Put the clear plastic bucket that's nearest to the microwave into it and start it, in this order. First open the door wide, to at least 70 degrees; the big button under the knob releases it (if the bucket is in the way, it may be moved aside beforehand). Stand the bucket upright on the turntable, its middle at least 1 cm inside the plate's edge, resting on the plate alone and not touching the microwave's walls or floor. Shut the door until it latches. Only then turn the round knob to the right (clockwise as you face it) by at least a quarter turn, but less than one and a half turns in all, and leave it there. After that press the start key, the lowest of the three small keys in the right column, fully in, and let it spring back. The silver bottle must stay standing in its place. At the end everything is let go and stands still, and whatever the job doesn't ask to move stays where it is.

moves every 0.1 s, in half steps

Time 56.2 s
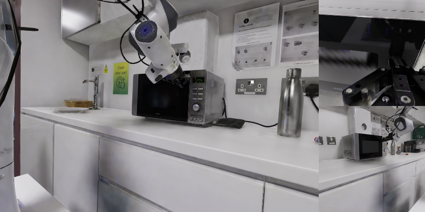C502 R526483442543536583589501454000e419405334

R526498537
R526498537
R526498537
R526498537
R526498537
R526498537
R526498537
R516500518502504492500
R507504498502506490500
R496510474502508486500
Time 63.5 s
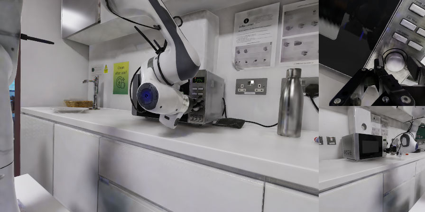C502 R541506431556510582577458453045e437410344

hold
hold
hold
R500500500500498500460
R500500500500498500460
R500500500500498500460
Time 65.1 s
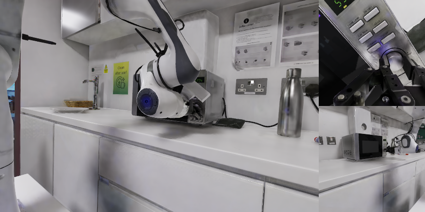C502 R541507430556506582558569456030e439410344

R497498503599510628490
R497498503589508613490
R497498503576508600490
R497498503552506565490
R497496503532504537490
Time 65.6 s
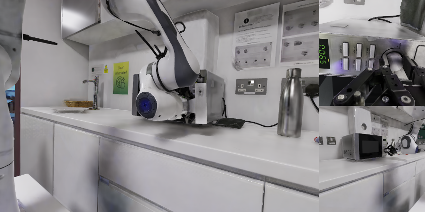C502 R541507430557504582504600492030e440410344

R497496505518502517490
R497496505512502509490
R497496505511502507490
R497496505509502504490
R497496503508500502490
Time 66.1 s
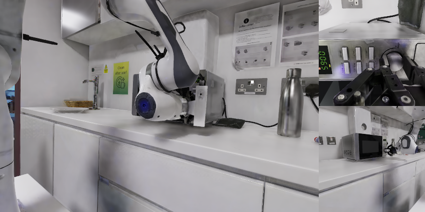C502 R541507430558504581496600498030e440410344

R497496505
R497496505
R497496505
R497496505
R497496505
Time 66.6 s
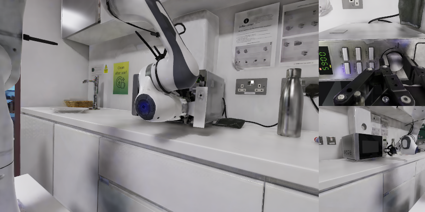C502 R541507430558503581496600500030e440411344

R497496505
R497496505
R497496505500498498514
R497496505500498498512
R497496505500498498512
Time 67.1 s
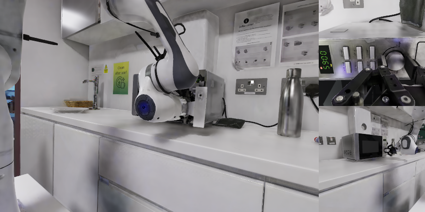C502 R540506431558501582496600501039e440410344

R500500502500500500507
R498498483
R493494469
R495482462496502499500
R500468459497502497500
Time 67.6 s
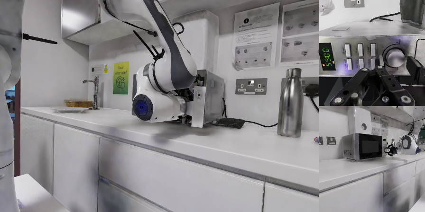C502 R539505429558501581496600501043e438410343

R507458465497502495500
R512456470495500495500
R512464476495498497500
R513474481494498499500
R510488486494500500500
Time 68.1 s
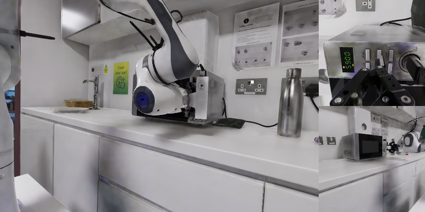C502 R541498425559498581500600502043e434408340

R507498489493500502500
R504504493493498502500
R504506493493498502500
R504506493493498502500
R506506493493498502500
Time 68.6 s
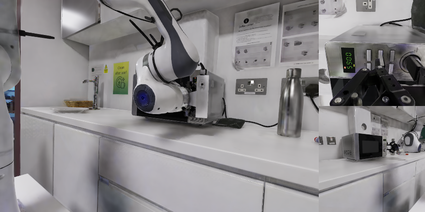C502 R541498425559499581500600501043e434408339

R506502493
R505498497
R504498501
R503498505
R503500505
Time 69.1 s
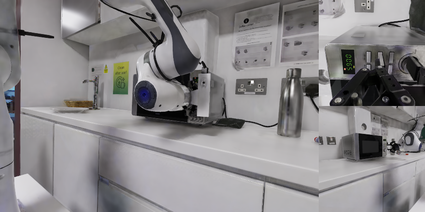C502 R541497424558501581500600499043e433407339

R501502504
R501504504
R501504504
R501504504
R501504502
R502504500
R502504500
R502504500
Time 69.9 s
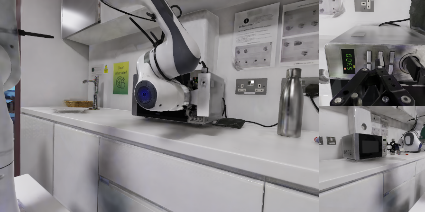C502 R541497424558501581500600499043e433408339

R509504504500502500460
R514506510500502500460
R517504513500502500460
R518504517500502500470
R517502515502502500479
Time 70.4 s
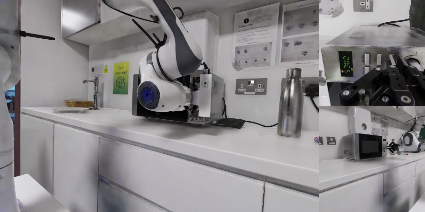C502 R543498426558501582500600499007e435408340

R515502514502502500489
R514502512
R512500511
R512500511
R512500511
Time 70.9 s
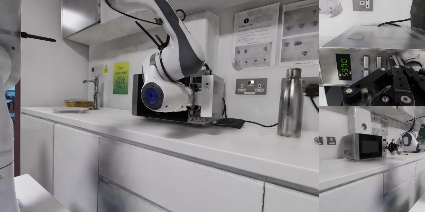C502 R545498428557501582500600499000e437409341

R512500511
R512500511
R512500511
R512500511
R512500511
R512500511
R512500511
R512500511
R512500511
R512500511
R501496496
R490494481
R469488453
R449482425
R437476414
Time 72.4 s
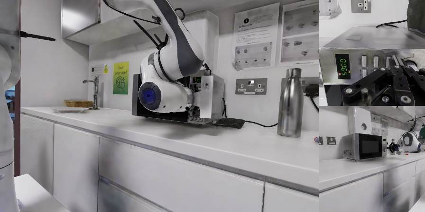C502 R543499424558503581498600498000e435408340

R431468412
R434466426
R441466440
R450470452505500497500
R456474462505500495500
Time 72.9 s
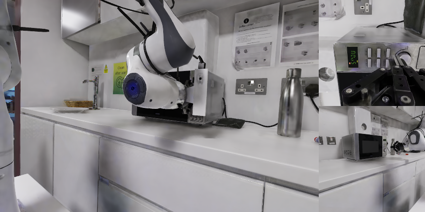C502 R536497413559504581498600497000e425405333

R466478473505500495500
R474482479505498497500
R479484484505498497500
R485484486505498495500
R485484488505500495500
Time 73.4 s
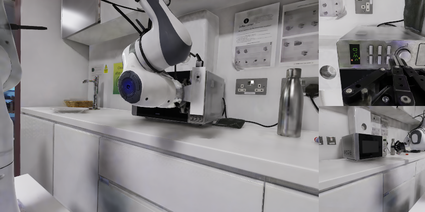C502 R534496412559503581498600498000e423405332

R485486488505500495500
R486488490
R489490493
R492492498
R496496501
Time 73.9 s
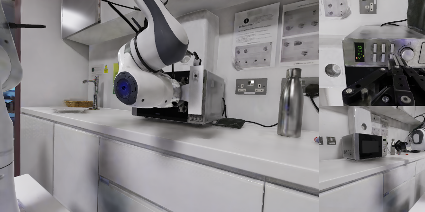C502 R532494410559500581499600500000e421405331

hold
R501502502
R504504501
R504504501
R504504501498500500540
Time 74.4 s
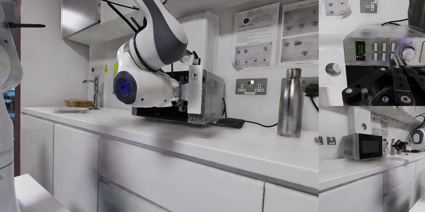C502 R532494410559500581499600500002e420405331

R504504501498500500540
R504504501498500500540
R504504501498500500540
R503504503498500500540
R503504503498500500540
